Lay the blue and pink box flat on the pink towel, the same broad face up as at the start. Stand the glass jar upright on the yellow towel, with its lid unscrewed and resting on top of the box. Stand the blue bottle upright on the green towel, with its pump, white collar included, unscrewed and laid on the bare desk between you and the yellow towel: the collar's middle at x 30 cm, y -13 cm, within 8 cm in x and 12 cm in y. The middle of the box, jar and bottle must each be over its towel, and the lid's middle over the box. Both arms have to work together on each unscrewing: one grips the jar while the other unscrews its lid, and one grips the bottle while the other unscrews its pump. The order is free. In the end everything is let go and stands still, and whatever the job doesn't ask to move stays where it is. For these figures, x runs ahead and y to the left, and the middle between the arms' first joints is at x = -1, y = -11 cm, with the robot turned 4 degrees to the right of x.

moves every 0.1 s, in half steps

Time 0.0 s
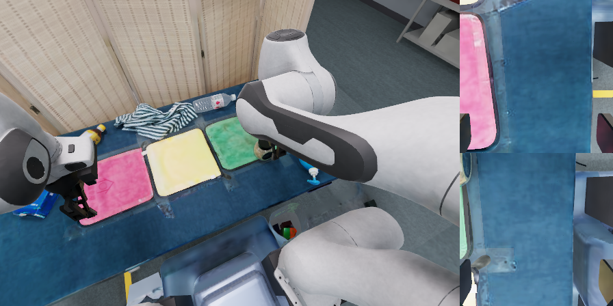C556 R527637346504600495538493408085e570547242 L410633303500600498536498407085e454548195

R505516522 L478508514502492499500
R510530544501500502500 L456516528503486501500
R518556581504500503500 L415530552504472500500
R529578609 L382542572506460499500
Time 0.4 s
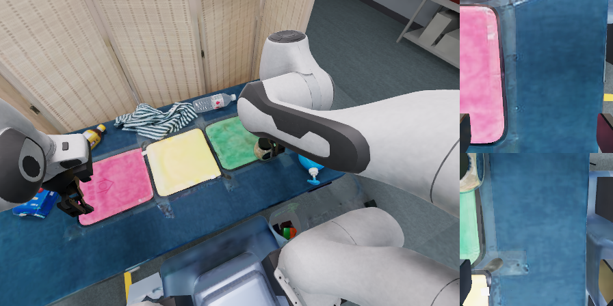C556 R528640352502600498537497407085e568545246 L404634307500600502543502410085e453546199

R536594626501498502500 L358554587506454499500
R536602635 L345562596504450500500
R536602640500496500500 L342564600504450498500
R532600641 L343564604504448498500
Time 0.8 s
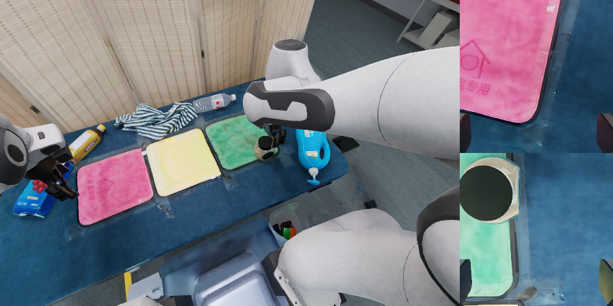C556 R532651368500600500536500407085e563540262 L385640317498600507560506421085e446541215

R527586624499496498500 L344564606505448497500
R523574603 L344564608507448496500
R514550569 L345564610508448498500
R508528541 L345564610508448498500
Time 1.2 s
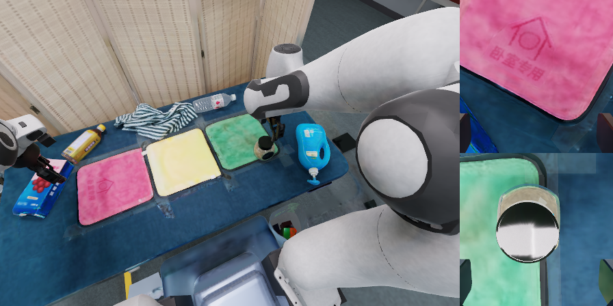C556 R535662383501600500536500407085e557540282 L360649332496599511580510441085e431541239

R502512521 L344564611510448497500
R501504511 L344564611510448497500
R501502506 L341564610510448497500
R502504504 L339566611511448499500
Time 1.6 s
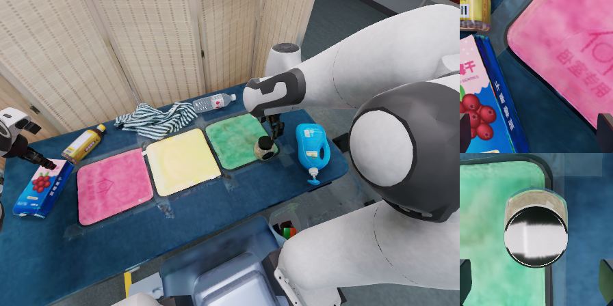C556 R535663385501600500537500407085e556540285 L339656345493599514592512464085e418548256

R504506503 L341566610511448499500
R504506503 L343566609511448499500
R501506502 L366556594509458500500
R499504503 L391548581508466498500
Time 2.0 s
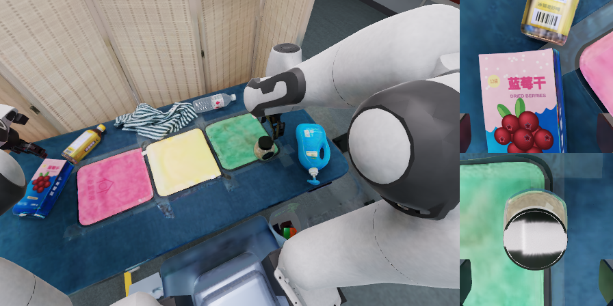C556 R536663385501600499538499407085e556540285 L318663358488598517598514486085e407560270

L430534556505478497500
L460520535503486496500
L481510519501492497500
L492504511500494496500
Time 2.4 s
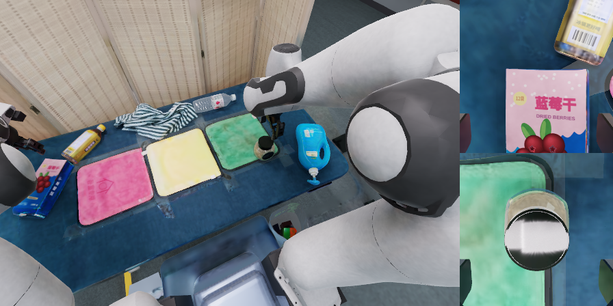C556 R536664386500600499538499407085e556540286 L312666363486597518599515492085e403566275

L497504506500496496500
L497506504500496496500
L496508502
L498508501
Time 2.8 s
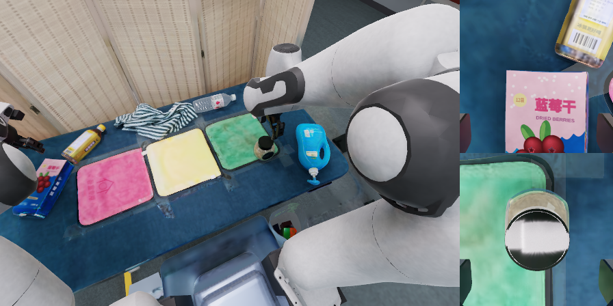C556 R536664386500600499538499407085e556540286 L312666363488598518599514494085e402567276

L498506501
hold
hold
hold
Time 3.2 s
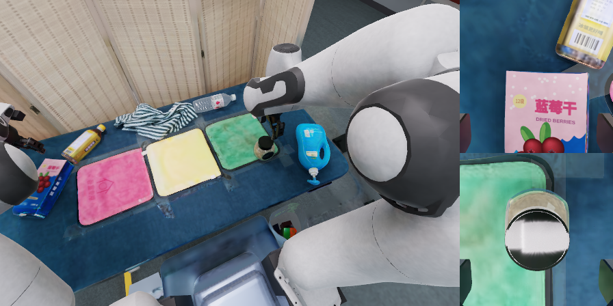C556 R536664386500600499538499407085e556540286 L311667364488598518599513494085e402568276

hold
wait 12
R500520500 L496514514500500500460
R501542502 L487530527500500500460
R501568502 L479550545500500500460
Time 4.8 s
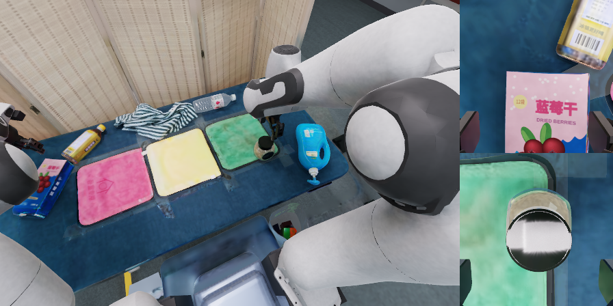C556 R536666386500600500537500407085e555541287 L311668364488598518599513494069e401569277

R501586502 L469564562500500500460
R503586501 L464574573500500500460
R502578504 L461578580500500500460
R502566504 L460580578501500502460
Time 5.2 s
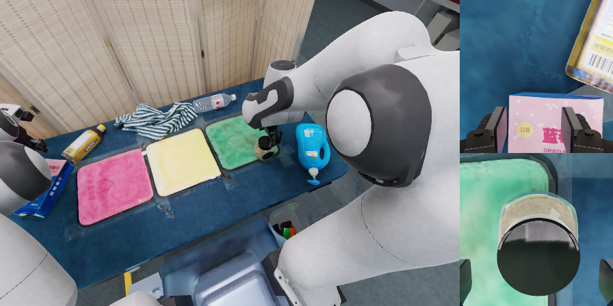C556 R536677386500600500537500407085e553542294 L308677371489598517599513494034e397578282

R502558504 L460582574503500501462
R501546502 L466580559503500501470
R500540500 L472578545503498501479
R500526500 L478572530503498501488
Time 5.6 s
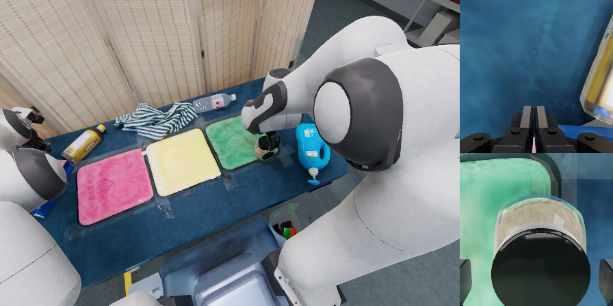C556 R536683386500600500537499407085e551544299 L305688377488598516599513493002e394590287

R499516498 L480568522
R501510497 L483562518
R501506497 L484560517
R502506495501498502460 L485544519507500501500
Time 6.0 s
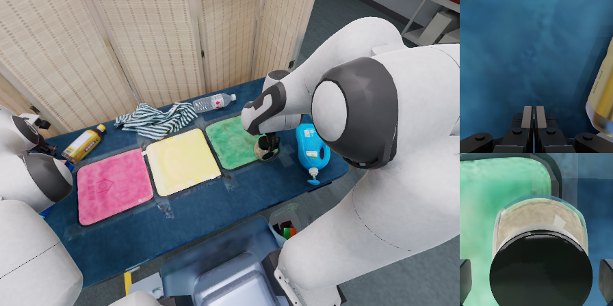C556 R536684386500600500537499407084e551544300 L305697378489598515599512493001e392596289

R501506493501498502460 L485528519508500502499
R491478491500498500460 L485514506506500503499
R482448492500498500460 L484506491506500503499
R452424487500498500460 L484504474506498503499
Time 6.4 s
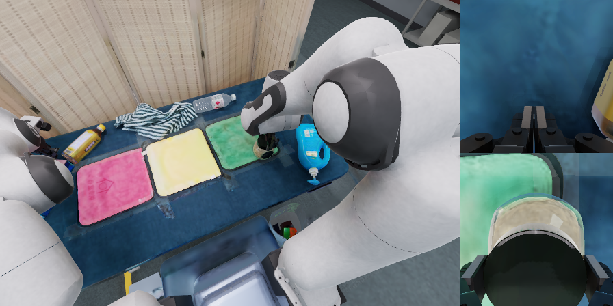C556 R534683386500600500538500408061e551544299 L304699377489598516599512494001e391598289

R428406480500498500460 L486506462505496502499
R391418474499496498460 L492504443504494500499
R366436470499496498460 L496500429503492501499
R351460466498496496490 L501498418503488501499
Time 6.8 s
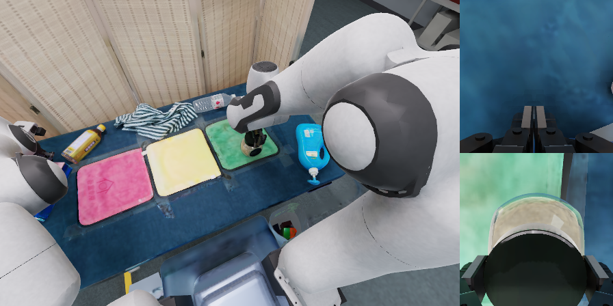C556 R518674382498600501542501409061e550542292 L301699371487598517599513499001e390595287

R347478468498496496490 L505498411503488501499
R346486471498496496490 L510498408500486500499
R347490477498498496490 L512496408500486500499
R347492482497498495490 L515496408500486500499
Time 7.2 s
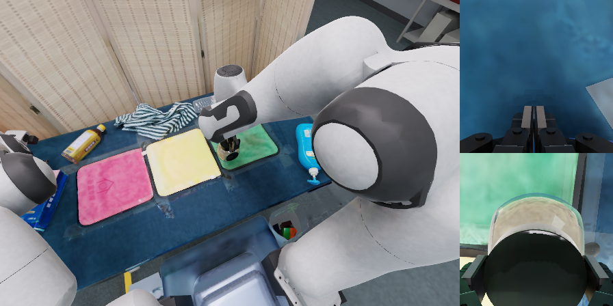C556 R494672375498600501546502411061e546543292 L299700360486598516599513506001e391588284

R345494485497498495490 L517496409501484502499
R344494488497496495490 L519498408501484502499
R342496489499496494490 L520498410501482502499
R353506492499496494490 L524498408500482500499
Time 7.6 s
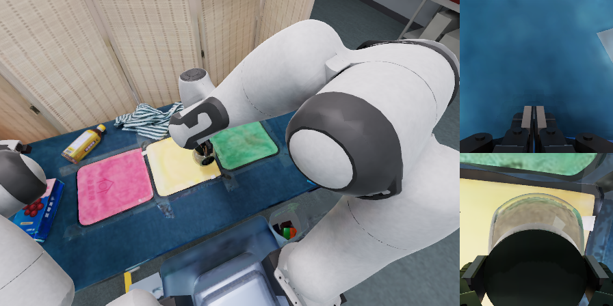C556 R469672370497600500550502414061e538545297 L299700348485598514598513514001e392581281

R361516495501498493490 L524496410503482501499
R407538504500500491490 L524496413503482501499
R448556512500502491490 L525494414501484502499
R481554519500504491490 L522484448501488502499
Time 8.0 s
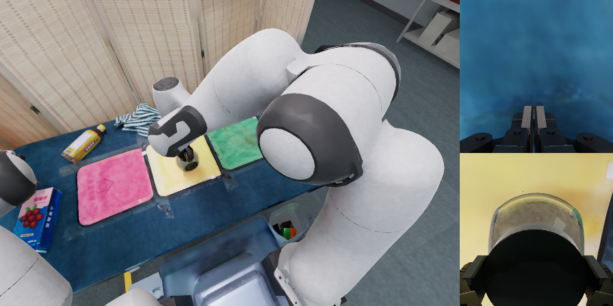C556 R455678367498600499553500415061e530550303 L301700337484598513597513522001e394576277

R495542525502506495490 L516474483501492502499
R498524526503506496490 L513444500
R497512524505506497490 L512418505
R497504524505504497490 L517396489500512500514
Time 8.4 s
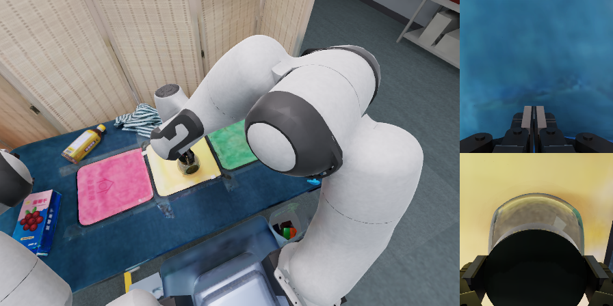C556 R455684367499600497552498415061e528552306 L301693337483598514596513525002e396572275

R496500522505504497490 L520382474497524499505
R498500522505504497490 L524402447494554497517
R498502522505504497490 L528428424491580496509
R498502522505504497490 L529454410491596496526
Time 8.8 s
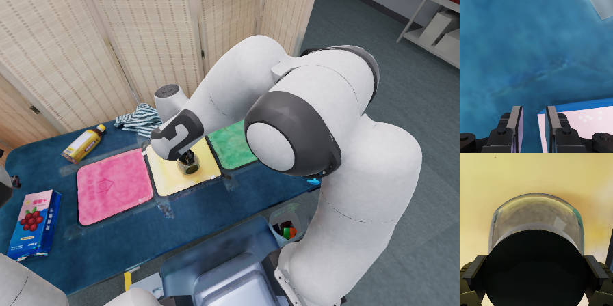C556 R455684367499600498552499415061e528552306 L302679332489598516599511501018e398564268

R500500521505504497490 L530470407491602496517
R500500521505504497524 L532476411493606495528
R500500521505504497524 L533474417493608495522
R498500517504504498524 L532472420493608495528
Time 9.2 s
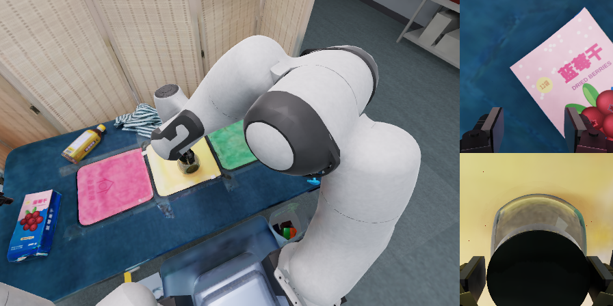C556 R455684369499600499552500414071e527553307 L304675319502599515587506452046e397559259

R498500513502502499518 L530470420492608498520
R500502504502502499510 L528470421492608498526
R502504499 L528470421492608498518
R503504496 L524474430494596497523
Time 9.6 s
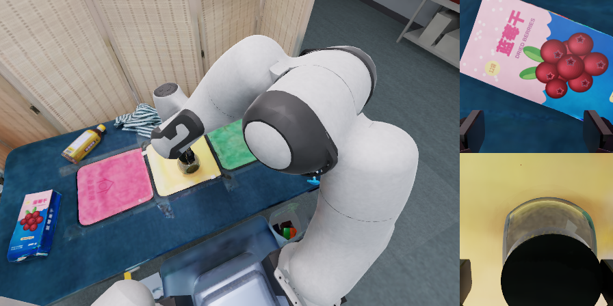C556 R454684371500600500551501414085e527553307 L307671309510599510557502418067e397557254

R503504496 L521476437494586497518
R503502496 L514484458496558500509
L509492475496536502500
L507496487498520501500
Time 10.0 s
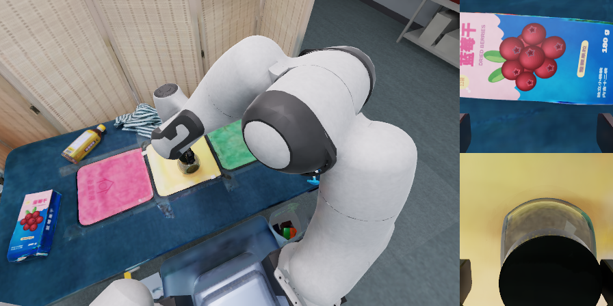C556 R454684370500600500551500414085e527553307 L309668302514599504528500404085e398555251

L507500492498514501500
L505500493496510502500
L502500492497508504500
L502500492499506503500
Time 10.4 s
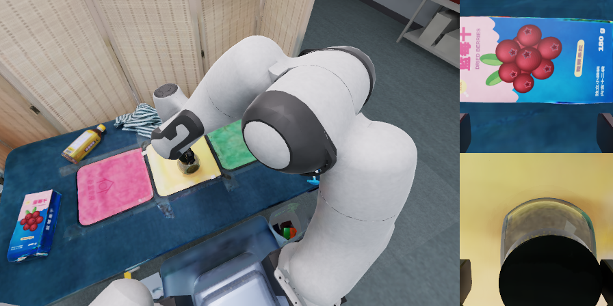C556 R454684370500600500551500414085e527553307 L309669302514599503524500403085e398555251

L503498494
L502498495
hold
hold
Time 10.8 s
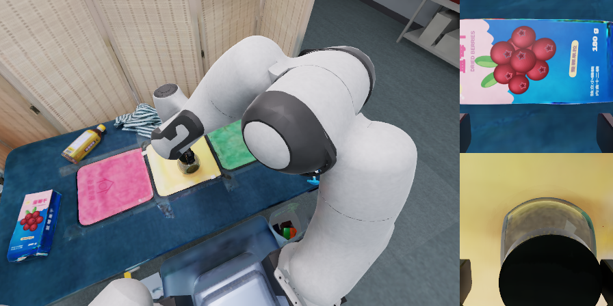C556 R454684370500600500551500414085e527553307 L310668300514599503522499403085e398555250

L497502504
L497502504
L496502502
hold
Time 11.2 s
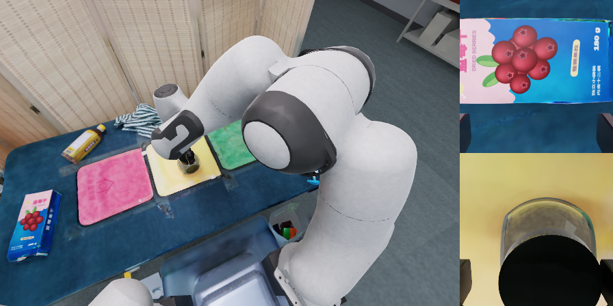C556 R454684370500600500551500414085e527553307 L310668301514599503522500403085e399555250

hold
hold
R502472495
R502446492
R499412485
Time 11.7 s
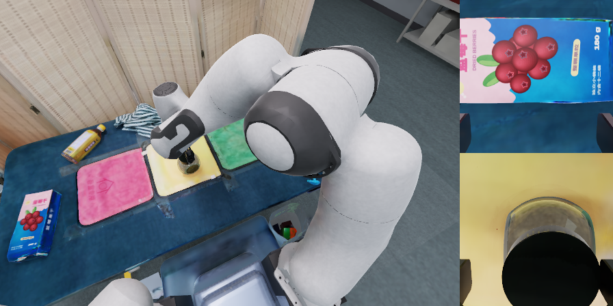C556 R454681371499600501551502414085e528552305 L310668301514599503522500403085e399555250

R498388474496502500500
R468392456493506508493
R439404442491512514493
R405434428488516520486
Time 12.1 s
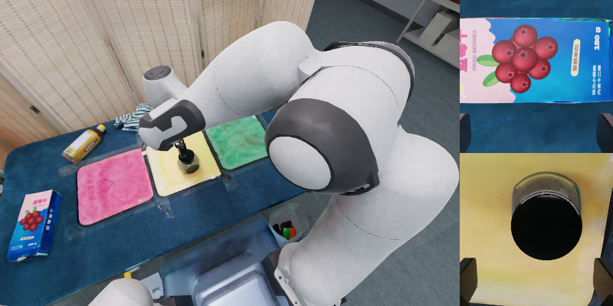C556 R451667368495600502549504413078e533547299 L310668301514599503522500403085e399555250

R384458419487520523491
R369474420486522525485
R358478426486524528491
R354484430486524528485
